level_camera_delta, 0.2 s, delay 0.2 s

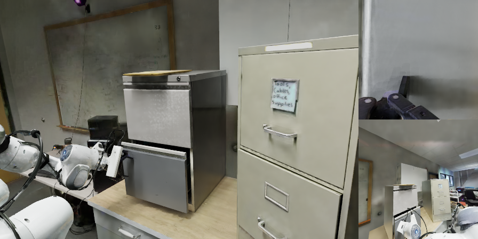R -273 503 1116, 57 51 65, -24 85 -46, 87. Camera 735, -1 23 97, 100 5 0

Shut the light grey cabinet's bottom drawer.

R520486540507497500501
